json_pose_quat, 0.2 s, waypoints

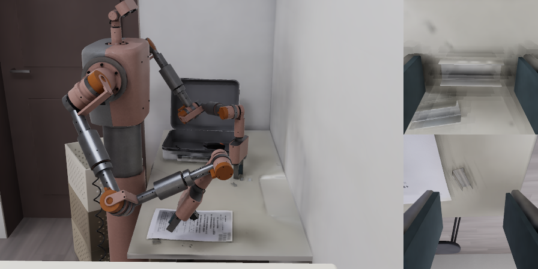R 283 -465 80, -53 0 -85, 1 -100 -1, 32. L 484 98 14, 0 0 -100, 30 95 0, 49. Camera 518 -1776 879, -10 93 -34, 99 10 0
{"right": {"position": [0.283, -0.465, 0.080], "rotation": [0.003, -0.961, -0.005, 0.275], "gripper": 0.032}, "left": {"position": [0.484, 0.098, 0.014], "rotation": [0.001, 0.154, 0.988, -0.002], "gripper": 0.049}}

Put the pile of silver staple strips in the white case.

{"right": {"rotation": [0.003, -0.961, -0.004, 0.275]}, "left": {"position": [0.484, 0.098, 0.011], "rotation": [0.001, 0.153, 0.988, -0.001], "gripper": 0.050}}
